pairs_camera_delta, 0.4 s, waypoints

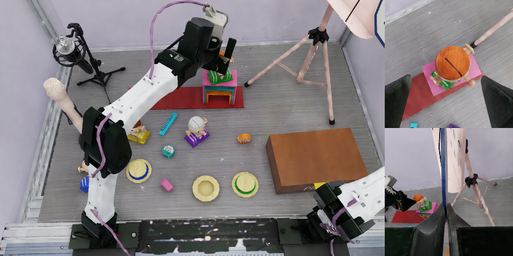R 422 -159 533, -17 -85 49, 95 0 33, 3. L 67 -220 931, 44 -44 79, 88 40 -26, 85. Camera 957, -4 -49 -87

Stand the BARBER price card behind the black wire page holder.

R: position x=-2 y=+1 z=-2 rotation rx=+0.3 ry=+0.3 rz=-0.1 grip=-3 | L: position x=+1 y=+4 z=-4 rotation rx=-0.8 ry=-0.7 rz=+1.0 grip=+1
